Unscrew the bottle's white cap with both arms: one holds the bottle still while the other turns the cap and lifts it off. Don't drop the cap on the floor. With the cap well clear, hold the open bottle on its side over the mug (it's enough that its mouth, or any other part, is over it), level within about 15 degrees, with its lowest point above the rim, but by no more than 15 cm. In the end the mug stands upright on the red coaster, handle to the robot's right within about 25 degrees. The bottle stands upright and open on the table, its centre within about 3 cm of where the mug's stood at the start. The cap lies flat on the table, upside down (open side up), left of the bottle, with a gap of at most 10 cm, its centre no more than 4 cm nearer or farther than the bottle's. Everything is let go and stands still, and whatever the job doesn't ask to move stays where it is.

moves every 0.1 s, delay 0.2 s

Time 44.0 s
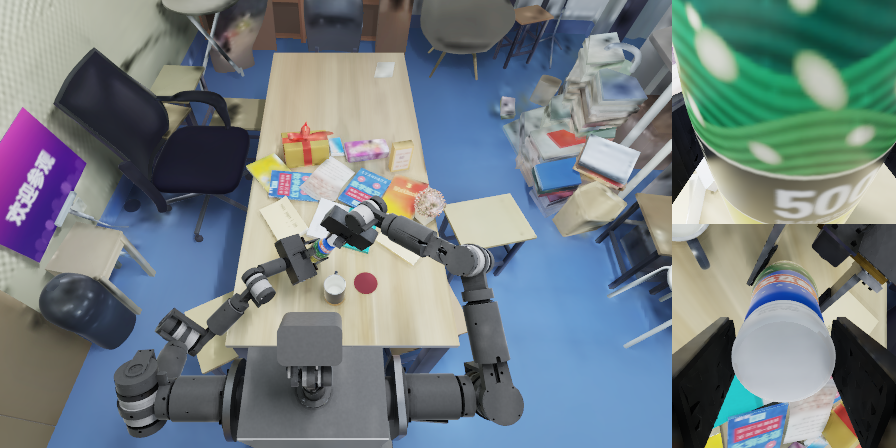C555 R495763415463590524417457534041e565677347 L484792425567546558543540419067e389784337

hold
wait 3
R500500500503493498490
R500500500506485496490
R500500500511473493490
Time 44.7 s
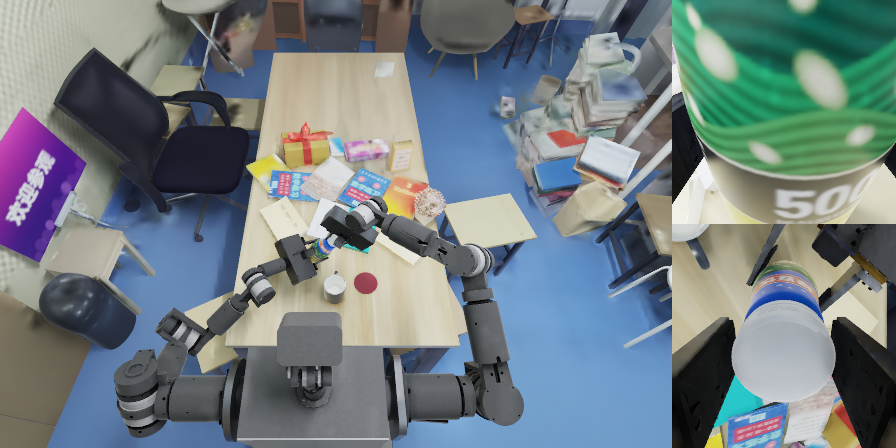C555 R495763415463590524415457531041e566678348 L484792425567546558543539419067e389784337

R500500500515464490490
R500500501516460489490
R500500501516458489490
R501501500516459489490
